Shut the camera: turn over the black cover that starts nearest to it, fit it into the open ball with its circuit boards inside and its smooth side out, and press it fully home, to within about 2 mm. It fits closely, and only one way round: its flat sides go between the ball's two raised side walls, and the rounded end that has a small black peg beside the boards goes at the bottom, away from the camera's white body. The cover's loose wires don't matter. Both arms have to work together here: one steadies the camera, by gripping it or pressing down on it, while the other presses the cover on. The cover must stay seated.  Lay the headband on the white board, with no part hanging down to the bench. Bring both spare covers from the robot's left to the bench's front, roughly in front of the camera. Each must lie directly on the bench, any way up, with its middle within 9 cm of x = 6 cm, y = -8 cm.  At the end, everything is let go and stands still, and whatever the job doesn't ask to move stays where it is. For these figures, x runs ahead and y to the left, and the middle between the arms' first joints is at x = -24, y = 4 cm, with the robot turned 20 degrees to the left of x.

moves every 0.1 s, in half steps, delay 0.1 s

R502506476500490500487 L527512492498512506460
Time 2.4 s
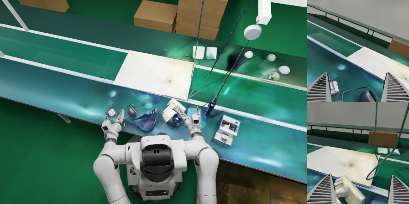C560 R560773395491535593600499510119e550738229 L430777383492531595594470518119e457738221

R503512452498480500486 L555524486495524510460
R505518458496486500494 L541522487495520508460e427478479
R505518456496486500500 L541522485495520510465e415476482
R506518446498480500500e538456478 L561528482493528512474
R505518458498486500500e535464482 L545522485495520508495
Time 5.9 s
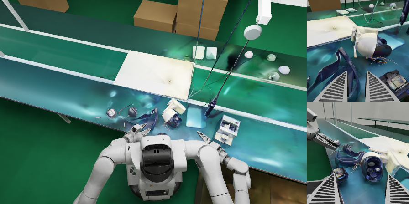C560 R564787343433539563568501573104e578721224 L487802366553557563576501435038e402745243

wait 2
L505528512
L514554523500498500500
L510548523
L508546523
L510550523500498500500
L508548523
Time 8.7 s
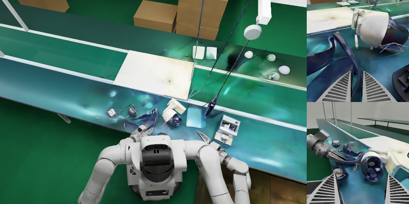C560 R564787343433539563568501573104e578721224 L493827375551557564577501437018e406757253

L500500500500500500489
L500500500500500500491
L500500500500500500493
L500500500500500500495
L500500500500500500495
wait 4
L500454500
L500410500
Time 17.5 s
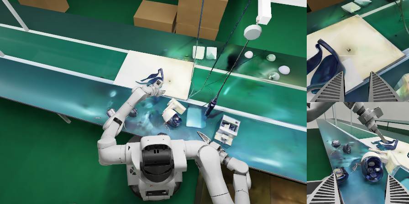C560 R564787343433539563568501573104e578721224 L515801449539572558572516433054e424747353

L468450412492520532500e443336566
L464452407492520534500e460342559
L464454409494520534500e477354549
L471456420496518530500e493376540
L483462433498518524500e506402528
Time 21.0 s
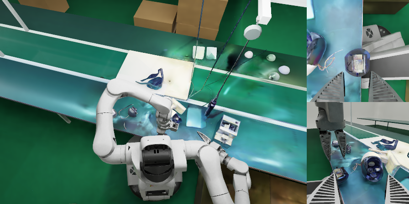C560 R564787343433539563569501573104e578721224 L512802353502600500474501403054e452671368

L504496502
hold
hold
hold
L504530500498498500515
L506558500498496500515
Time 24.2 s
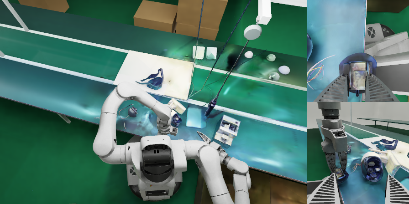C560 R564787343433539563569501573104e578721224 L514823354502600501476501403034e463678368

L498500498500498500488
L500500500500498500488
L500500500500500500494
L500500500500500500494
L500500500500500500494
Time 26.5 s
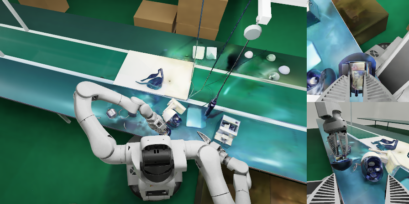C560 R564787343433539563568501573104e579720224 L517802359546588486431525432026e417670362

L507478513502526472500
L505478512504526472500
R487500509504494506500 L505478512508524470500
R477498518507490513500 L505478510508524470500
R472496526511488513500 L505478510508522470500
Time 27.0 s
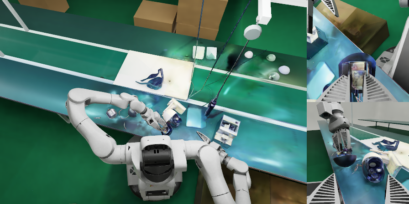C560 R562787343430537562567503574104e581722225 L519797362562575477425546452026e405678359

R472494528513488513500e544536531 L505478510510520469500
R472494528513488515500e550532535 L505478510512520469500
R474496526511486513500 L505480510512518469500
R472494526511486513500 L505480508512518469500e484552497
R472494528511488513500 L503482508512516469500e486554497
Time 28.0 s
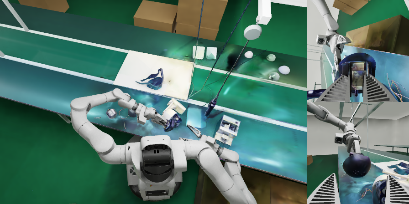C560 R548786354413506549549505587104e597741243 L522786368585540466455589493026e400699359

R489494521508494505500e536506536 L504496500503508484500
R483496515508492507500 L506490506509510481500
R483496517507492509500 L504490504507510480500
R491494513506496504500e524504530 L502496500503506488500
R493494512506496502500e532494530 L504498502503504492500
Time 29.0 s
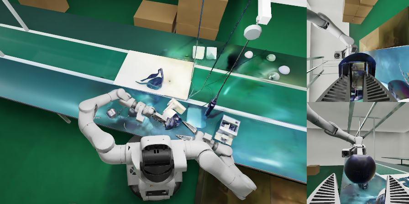C560 R543785359410492542542502591104e605747257 L523783370588523458478597507026e405710362

R495496510 L506494506503502492500
R498496506e513496515 L506496504
R500496502e513494511 L502498504
R500498504 L502498506
R500498504 L504498506
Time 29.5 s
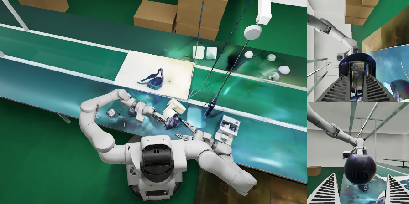C560 R542784360409490541541501591104e608747261 L523783370588520456482598509026e407711362

R500498504 L502498502
hold
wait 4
R479498511
R463496520
R459492519500498500500
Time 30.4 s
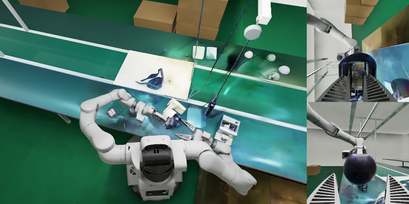C560 R540784362409491541541500591104e608747261 L523783370588520457482598509026e407711362

R475494510e513492513
R478494506e513492511
R477494508
R478494506
R482496505
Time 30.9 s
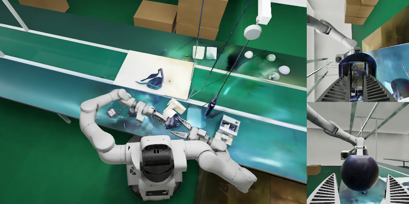C560 R533783365409491540540500592104e610747263 L523783370588520457482598509026e407711362

R484496503
R486496503
R486496503
R486498503
R486498503
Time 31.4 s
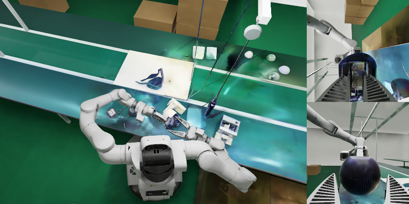C560 R530783366409491540540500592104e610748264 L523783370588520457482598509026e407711362

R490496501
R494496500
R496500498
hold
hold
hold
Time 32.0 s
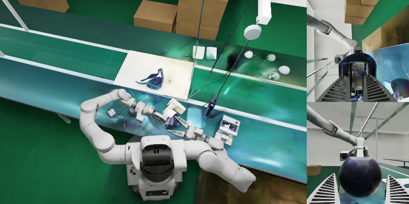C560 R529783367409491540540500592104e609748264 L523783370588520457482598509026e407711362

R498500500500500500494
R498498500500500500494
R500498500500500500488
R500500500500500500488
R500502500500500500488
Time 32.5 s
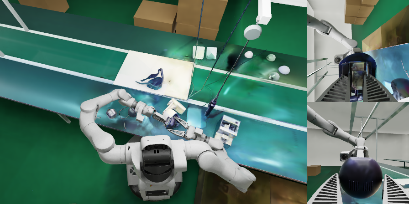C560 R529782367409491540540500592090e609748264 L523783370588520457482598509026e407711362

R500502500500500500488
R500500500500500500488
R502500500500500500488
R502500500500500500494
R500500500500500500494
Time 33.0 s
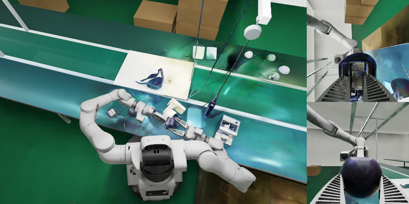C560 R528783367409491540540500592078e609748264 L523783370588520457482598509026e407711362

R500500500500500500494
R502500500500500500504
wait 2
L500500502500500500540
L500500502500500500540
L500502500500500502540
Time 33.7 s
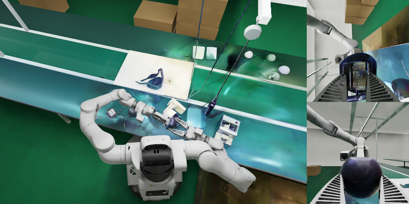C560 R529783367409491540540500592078e609748264 L523782370588520457483598509051e407711362

L500502500500500502540
L500498500500500500540
L500498500500500500531
L500498500500500500516
L500498500500500500506
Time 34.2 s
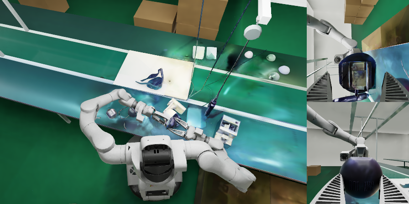C560 R529783367409491540540501592078e609748264 L523783371588520457482598509115e407711362

hold
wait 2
L475494512
L450488523
L446498530502494504500
L454504531502486506500
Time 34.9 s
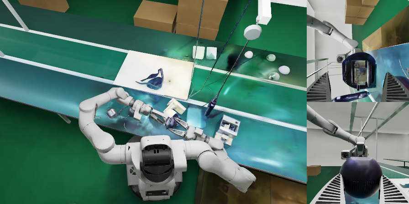C560 R529783367409491540540501592078e610748264 L518781373588520457482598509118e405709361

R506502502486504501500 L472510522503480508500
R514506505470510504500 L487514517503478508500
R514516497462510503500 L497516514503478508500
R513520493460510503500 L501518512503478510500
R513518493460510503500 L503516512503478508500
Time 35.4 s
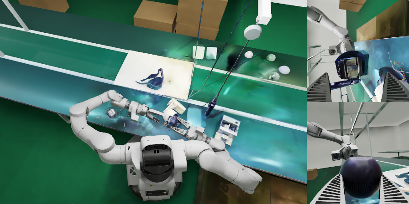C560 R532783370412496548546518587078e614739261 L513784377592528473473596507118e394707353

R513520491460510503500 L503516512505478508500
R511522489460510505500 L505518510503476508500e461506451
R511522489460510505500 L505518510503476508500e463508451
R513520489462508503500 L503520508503476508500
R513520487460508503500 L505518510503476508500
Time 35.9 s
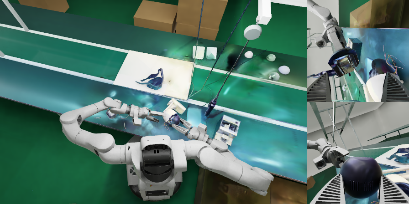C560 R537785372417509555553546571078e619724258 L514788380593536492464593504118e385706342

R513522489460510505500e494462470 L505518508501476508500
R511524487460510505500e485474461 L505518508501478508500
R516516495462512503500 L505518508501478508500
R516516495462512503500 L505518508501476508500
R515520491460510503500e488488475 L505518508503476508500
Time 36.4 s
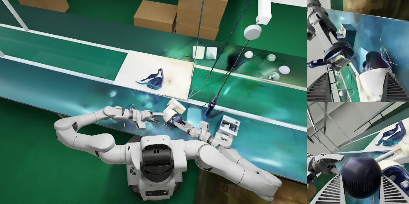C560 R542788374422524558556568547078e619715254 L516792382589544511456590499118e380707334

R515520491460510503500e484502473 L505518508503476508500
R518510499464512504500 L506520506503478508500
R516510499466512504500 L506520506501478508500
R515516493464510504500e498512500 L506520506501478508500
R513516491462508503500e498524504 L508518507503478508500
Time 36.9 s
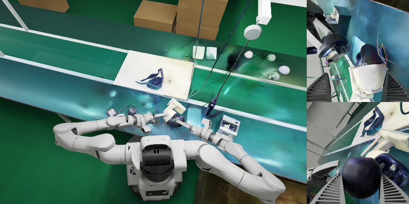C560 R546791374427541555557581515078e619713252 L517797384581550530450586491118e379712331

R516506503466510504500 L510516505503478508500
R516510503466510504500 L510516503501478508500
R518516497464510504500e512518529 L510516503501478508500
R517518493462508503500e510522529 L510516503503478508500
R518508505466508502500 L512516501502478506500
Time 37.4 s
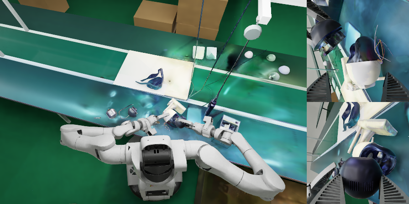C560 R551794374430554546552583482078e621715257 L517801386569556546445582484118e384722335

R520510505466508502500 L514516499502478506500
R516516495468508502500e514504537 L514514499502480506500
R515518493472506502500e508514527 L514514497500484504500
R512508501478506503500 L510512499500486502500
R508506501488502499500 L506508498500492500500
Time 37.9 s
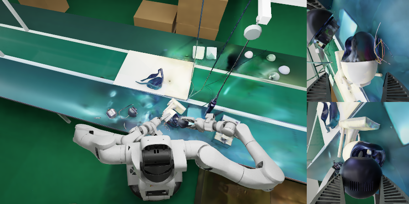C560 R555796375431563536547576456078e625717266 L519804387556559558443579476118e396737342

R508508499488502499500 L506508498500492502500
R510508499482506501500e503510518 L502508504502488504500
R514512497480506501500e505512520 L508510501502488504500
R512504505486504501500 L508510499502490502500
R506504502492502499500 L506506496e517524493
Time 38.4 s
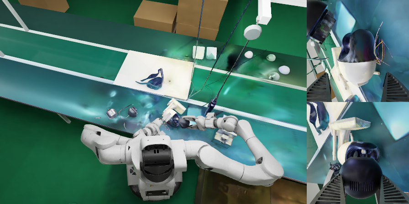C560 R557797375431567529544570443078e626717271 L520806387549560564443577472118e404745344

R504504498 L502504498
R502506496
R502504496
R502504496
R502504496
R502502496
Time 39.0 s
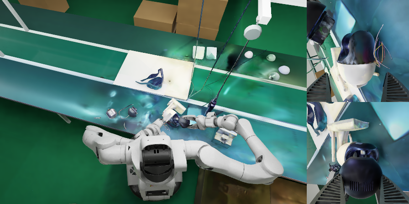C560 R557798376432567529543569442078e627717273 L520807387548560564443577471118e406747343

hold
hold
hold
R495526510 L513512515
R491548517500502496500 L522524528498502500500
R491546521502502494500 L524528526
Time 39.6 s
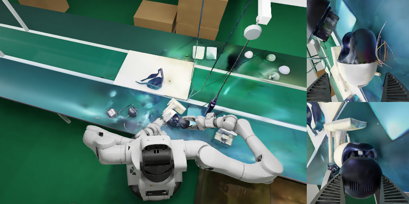C560 R557802376432568528544568441078e627717274 L521808389548559565443577471118e407748344

R491522515 L513514517
R487516513 L511512513
R485518515e499518514 L513514515
R485518515e499520514 L513514513
R491510519 L511514509
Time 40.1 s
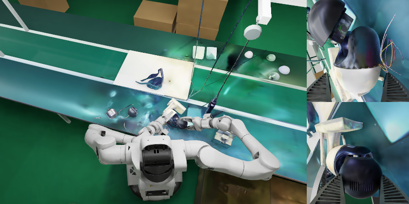C560 R554809378434569528545567441078e627719277 L525812394548560564443577471118e410748346

R493510516 L508512507
R493510512500502500500 L506510504
R493508510 L506510502
R491506507 L508510503
R491506507 L506508502
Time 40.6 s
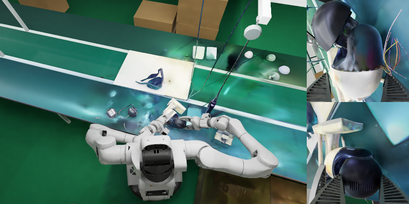C560 R553812380434569529544567440078e627721279 L526814396548560564443577471118e411748347

R493506510e498516504 L506508502
R495504508e496518502 L504508500
R501496512 L504504498
R500498506 L502504496
L500504496
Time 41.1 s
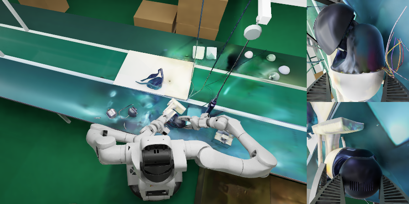C560 R551813381434569529544567440078e627723280 L527815397548559564443577471118e412748347

L500504498
L500504498
hold
hold
L500500500500500500495
L500500500500500500495
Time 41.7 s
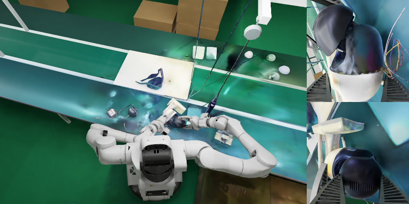C560 R551813381434569529544567441078e627723280 L527816397548560564443577471117e412749347

L500500500500500500492
L500500500500500500492
L500500500500500500492
L500498500500500500492
L500498500500500500495
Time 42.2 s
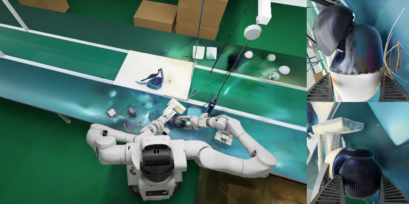C560 R551813381434569529544567441078e627723280 L527816397548560564443577471107e412749347

L500500500500500500495
L500500500500500500506
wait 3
R498502502500500502500
R496506504498500504500
R496506506
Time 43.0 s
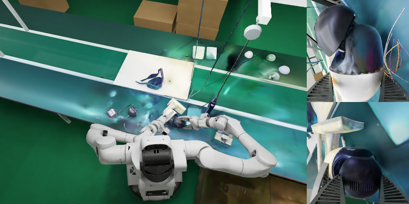C560 R551814381434569529544567440078e627723281 L527816397548560564443577471107e412749347

R496504506500498504500
R496502506
R495502508498498504500e495518508
R494504506e496522504
R497494518
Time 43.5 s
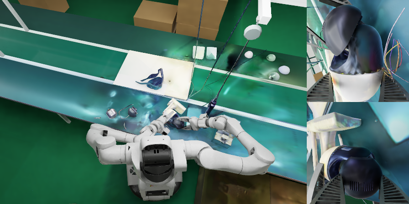C560 R549816381431568526543567439078e627724284 L527816397548560564443577471107e412749347

R497496512
R497502508
R497502508
R497504508e492522493
R497504508e491528491
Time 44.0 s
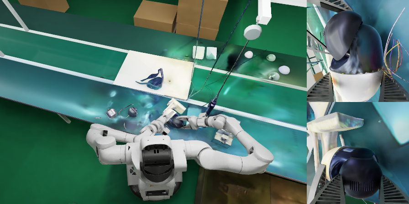C560 R548816382431568526543567440078e627726285 L527816397548560564443577471107e412748347

R500500500
R500500500
R500500498
R500494496 L498502498500500500506
R502492496
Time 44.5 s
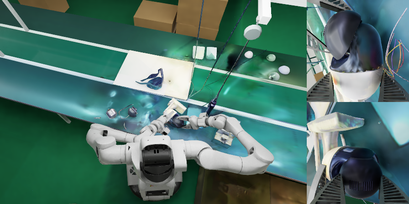C560 R549816382431568527543567440077e627726284 L528815397549560564443577471105e412748347

R500494496
L498504500
L498504500
L498504500
R502496500
R504496500
R504498502
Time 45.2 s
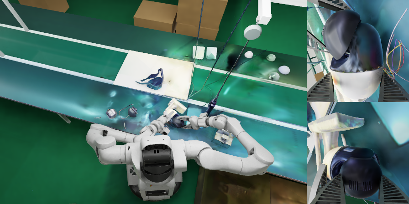C560 R550815382431567527543568440077e627726283 L528815397549559564443577471104e412749347

R506498502
R508498505e494518498
R510498505e492522495
R507492511
R507492509
